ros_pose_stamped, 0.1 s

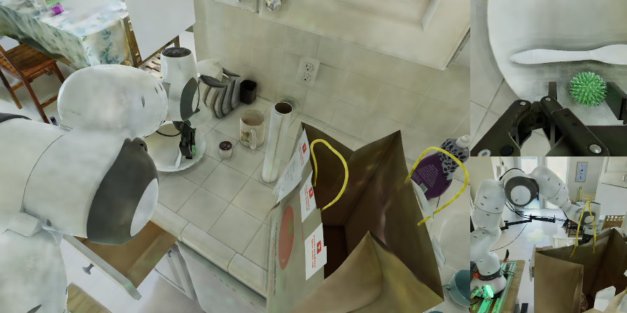R 607 185 36, -2 0 -100, 88 48 -2, 54. Camera 138 -263 756, 55 33 -76, 52 -85 1
pose: {position: {x: 0.6071, y: 0.1848, z: 0.0357}, orientation: {x: -0.512, y: -0.859, z: 0.006, w: 0.006}}
gripper: {position: 0.0545}

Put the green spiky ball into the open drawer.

pose: {position: {x: 0.6136, y: 0.1891, z: 0.0298}, orientation: {x: -0.510, y: -0.860, z: 0.003, w: 0.000}}
gripper: {position: 0.0547}
